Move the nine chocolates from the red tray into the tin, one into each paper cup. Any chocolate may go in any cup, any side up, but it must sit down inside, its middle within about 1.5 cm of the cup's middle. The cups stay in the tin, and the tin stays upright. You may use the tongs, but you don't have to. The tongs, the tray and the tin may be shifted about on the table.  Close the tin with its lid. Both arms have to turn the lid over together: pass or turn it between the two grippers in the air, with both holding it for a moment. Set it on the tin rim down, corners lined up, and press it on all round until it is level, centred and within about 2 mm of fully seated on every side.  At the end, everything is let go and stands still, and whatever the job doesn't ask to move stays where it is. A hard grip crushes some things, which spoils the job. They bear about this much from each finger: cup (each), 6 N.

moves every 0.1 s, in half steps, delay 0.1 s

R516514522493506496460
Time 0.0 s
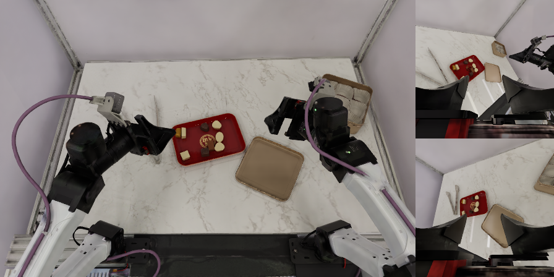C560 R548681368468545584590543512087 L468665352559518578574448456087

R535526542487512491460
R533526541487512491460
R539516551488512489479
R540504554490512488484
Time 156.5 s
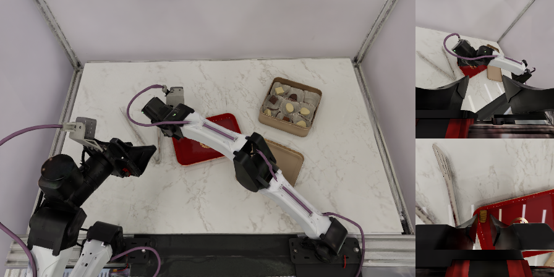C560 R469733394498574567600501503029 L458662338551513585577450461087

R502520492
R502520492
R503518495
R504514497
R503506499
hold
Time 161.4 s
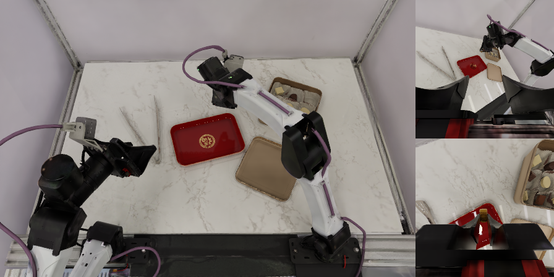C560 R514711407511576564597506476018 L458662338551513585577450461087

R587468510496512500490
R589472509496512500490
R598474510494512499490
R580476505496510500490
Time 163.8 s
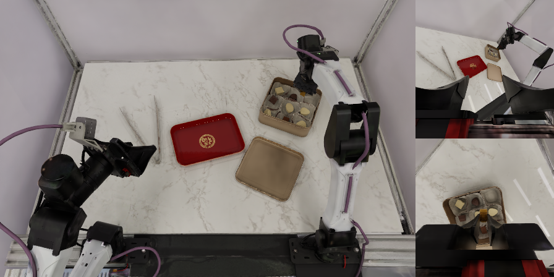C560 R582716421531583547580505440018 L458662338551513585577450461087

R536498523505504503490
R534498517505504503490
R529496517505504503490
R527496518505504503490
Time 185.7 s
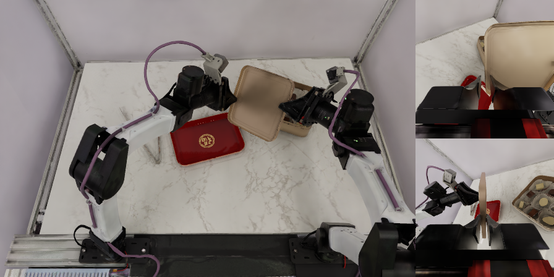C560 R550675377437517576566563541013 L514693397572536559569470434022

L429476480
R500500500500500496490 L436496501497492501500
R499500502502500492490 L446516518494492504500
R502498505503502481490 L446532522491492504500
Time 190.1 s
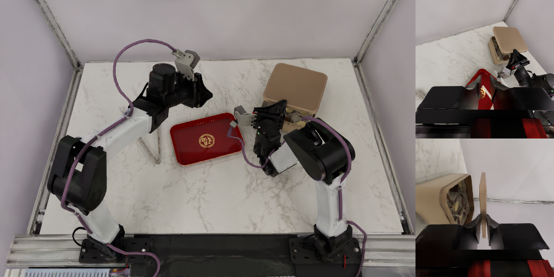C560 R560711405521505598498400505013 L497690400566536566575470441022

R507520495
R505524494
R505530494
R505532494
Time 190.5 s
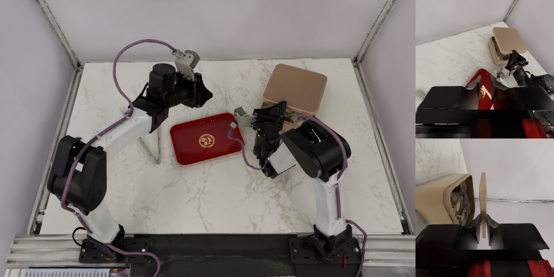C560 R560713405521503598499400504013 L497690400566536566575470441022

R504524496
R504516496
R504510496
R504510496
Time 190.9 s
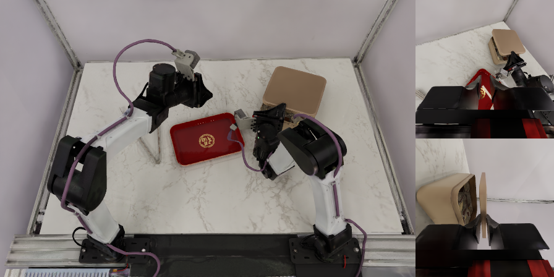C560 R560715404521504598498400504013 L497690400566536566575470441022

R504510496
R504510496
R504510496
R504506497
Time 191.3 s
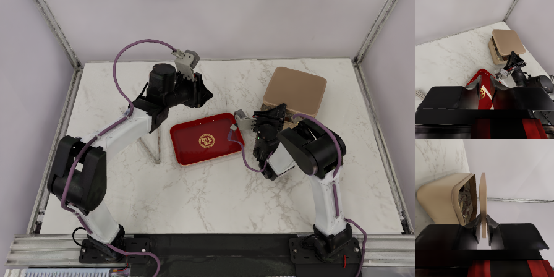C560 R560715404522504597498400504013 L497690400566536566575470441022

hold
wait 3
R492502498499500502490
R486504497500500504490
R486504497
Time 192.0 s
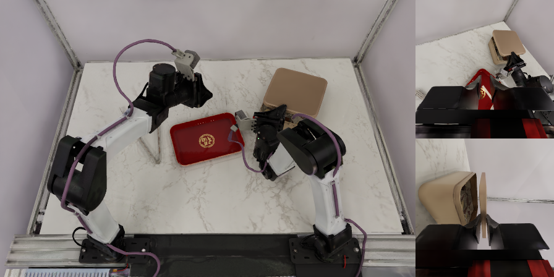C560 R561716404523504597498400505013 L497690400566536566575470441022

R480510499497500505490
R479512501496500507490
R481514502494500508490
R484518505491500509490
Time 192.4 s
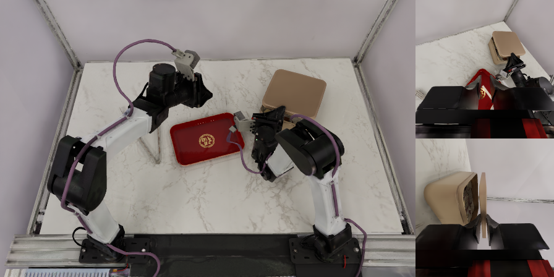C560 R559717403523506597498400506013 L497690400566535566575470441022

R487520509490498511490
R488514510493498510490
R488504510495498509490
R488496510498498508490
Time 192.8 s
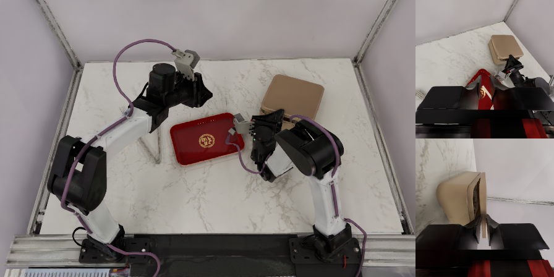C560 R559720402523510597499401511013 L497690400566535566575470441022

R487494512499498506490
R488494510
R487494512
R489492508
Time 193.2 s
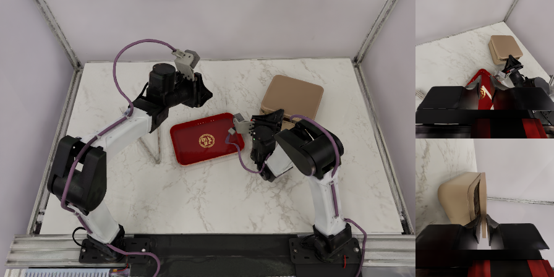C560 R559721403523511597501401511013 L497690400566535566575470441022

R490490506
R492492503
R492492503
R494494504
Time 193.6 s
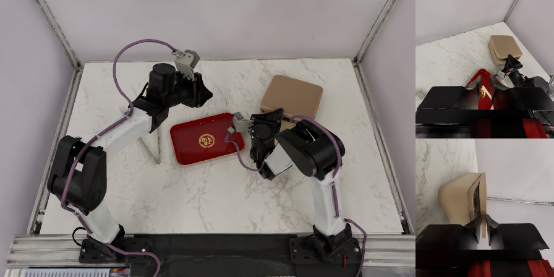C560 R559721403524512596501401512013 L497690400566535566575470441022

R495494502
R495494502
R495494502
R495494502
R496494500
R497494501
R497496501
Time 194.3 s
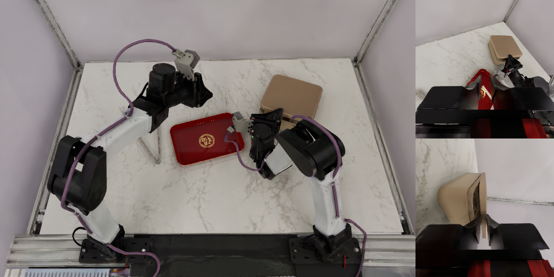C560 R558720403523512596502401512013 L497690400566535566575470441022

R500496500
hold
hold
hold
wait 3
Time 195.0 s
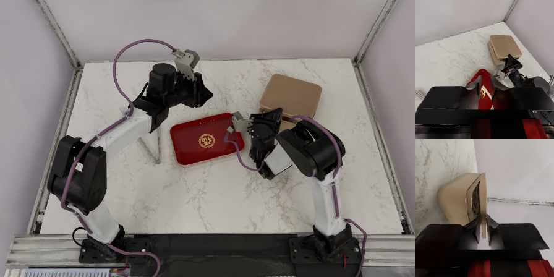C560 R558720403522512597502401512013 L497690400566535566575470441022

hold
hold
hold
R504502497
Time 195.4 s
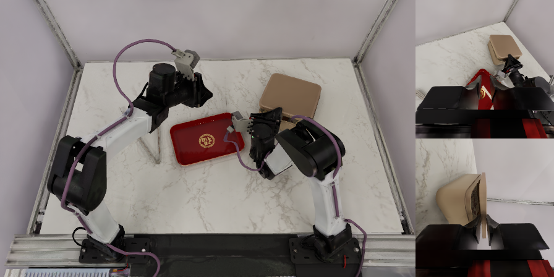C560 R557720404522511597503401511013 L497690400566535566575470441022

R503502495
R503502490501500498490
R505504487
R505506482
R509512482
R511512483
R514512485497504496490
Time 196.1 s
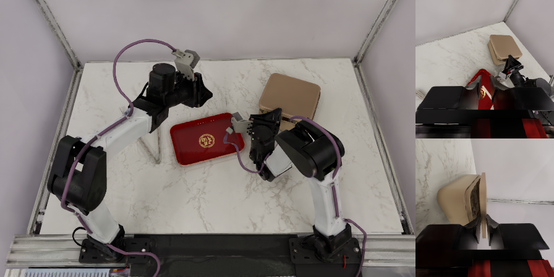C560 R557719402521510597504400509013 L497690400566535566575470441022

R514512485497506496490
R513512487497506496490
R513512488496506496490
R513514488496506496490
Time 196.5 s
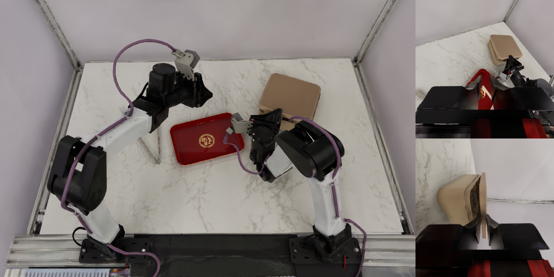C560 R557719402520509597504400508013 L497690400566535566575470441022

R514514489496506496490
R514514489496506496490
R514514489496504496490
R511512492496504496490
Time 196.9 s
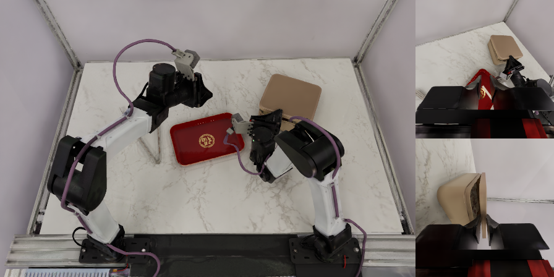C560 R558720401522510597504400509013 L497690400566535566575470441022

R506508496
R505508498
R505508498
R505508498
R505508498
R504508497
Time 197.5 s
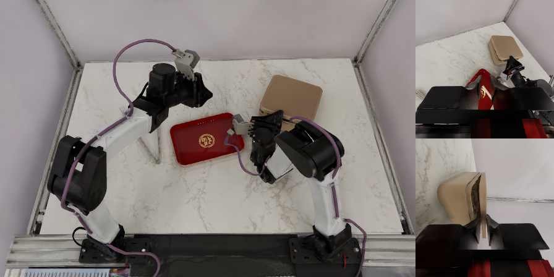C560 R558720401522510597504400509013 L497690400566535566575470441022

R503508499
R503508499
R500508500
R500508500
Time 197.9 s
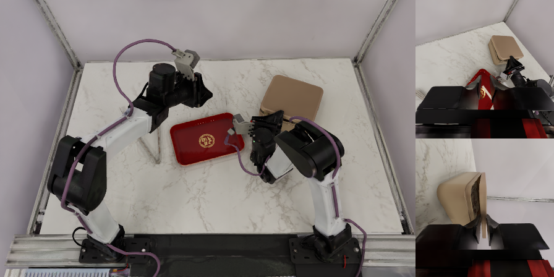C560 R558720401523510597503400509013 L497690400566535566575470441022

R500506500
R500506500
R500506500
R500506500
R500506500
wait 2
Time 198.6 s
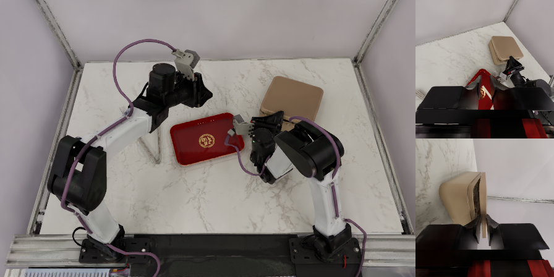C560 R559720400523510597502401510013 L497690400566535566575470441022

hold
R499500502499498502514
R499500502499498502510
R499500502499498502509
hold
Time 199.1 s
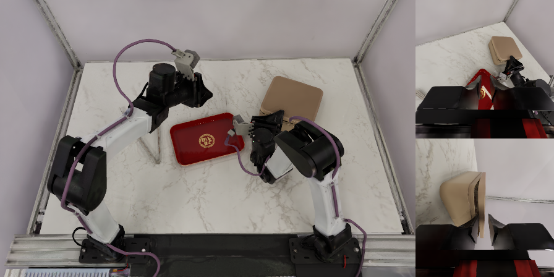C560 R559721400523511597502401511023 L497690400566535566575470441022

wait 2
R497494501504498502500
R497490501504498500500
R490488484507498499500
R483488467507498499500
R473486446510498498500
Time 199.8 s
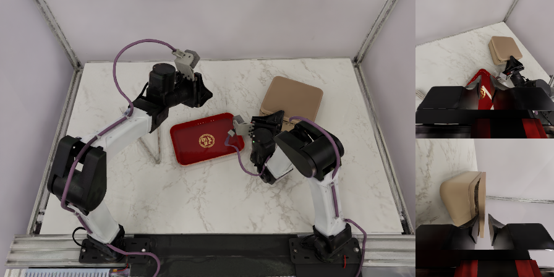C560 R559721400523511597502401511023 L497690400566535566575470441022

R466482435512500499500
R473480451511502501500
R487468469498504508500
R497460483483506512500
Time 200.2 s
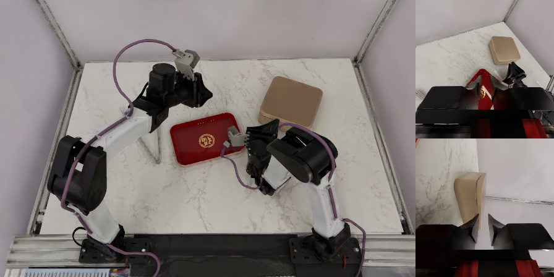C560 R554721391521510597498401511023 L497690400566535566575470441022

R502456487468504515478
R500458491458504517478
R501482494447502516486
R502504501438500511500
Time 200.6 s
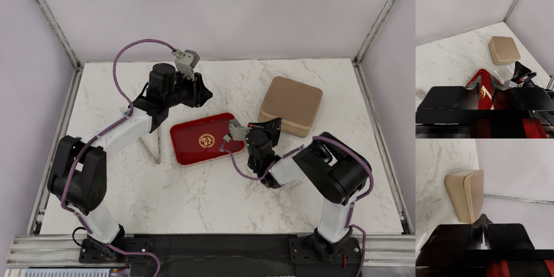C560 R553711390521524595507403523000 L497690400566535566575470441022

R514520494435498509500
R522524487437500509500
R518522482451500509500
R513514484460498509500
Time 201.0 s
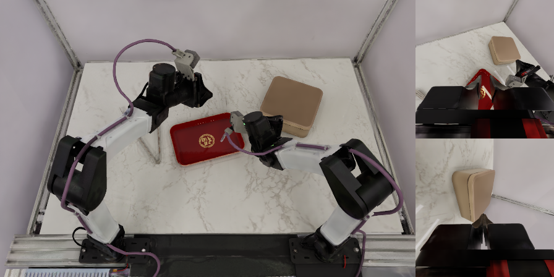C560 R556713390521550584510413549000 L497690400566535566575470441022

R510506485465498511500
R509496491474500511500
R506484496480500512500
R503480499484500514500
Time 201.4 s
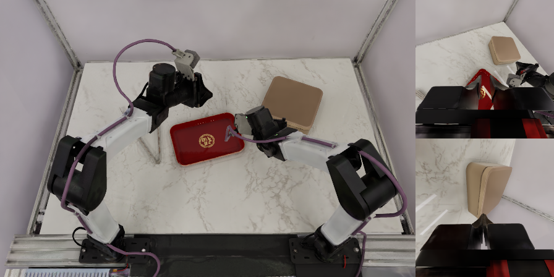C560 R559717387519564574511423563000 L497690400566535566575470441022

R499478502489500512500
R497476505495502509500
R493474505503502508500
R492472507505502507500
